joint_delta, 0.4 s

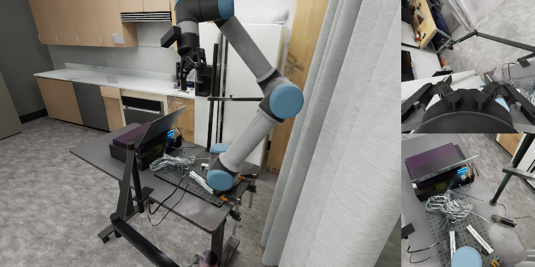R joints -129 -121 72 -34 -61 -45, -130 244 618, -46 21 -86, 89 12 -44, 85. Camera -732 590 785, 76 -48 -44, -54 -84 0

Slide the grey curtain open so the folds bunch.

R783674433433608270500
